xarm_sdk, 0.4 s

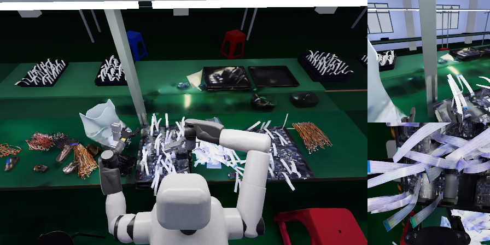R 356 -29 136, -18 0 -98, 98 0 -18, 53. L 572 330 200, 94 -24 -24, -26 -97 -3, 70. Camera -99 20 1077, 63 -2 -78, -3 -100 0
right.set_servo_cartesian([356.3, -29.4, 136.0, -169.4, 0.3, 90.0])
right.set_gripper_position(636)
left.set_servo_cartesian([572.0, 330.4, 200.3, -172.6, -75.7, -22.1])
left.set_gripper_position(850)

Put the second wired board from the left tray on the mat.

right.set_servo_cartesian([354.8, 3.5, 120.7, -169.2, 0.1, 90.0])
right.set_gripper_position(649)
